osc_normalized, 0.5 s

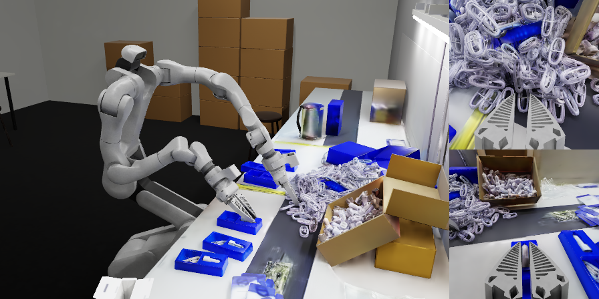R 379 -247 50, 73 -26 -64, -33 -94 0, 19. L 540 -12 22, 49 8 -87, 17 -99 0, 34. Base. Camera 544 -1634 836, -18 92 -34, 98 19 0

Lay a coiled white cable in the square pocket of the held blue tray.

[-0.003, 0.007, -0.009, 0.006, 0.004, 0.001, 0.54, 0.005, 0.001, -0.006, 0.004, -0.001, 0.000, 0.64, 0.000, 0.000, 0.000]
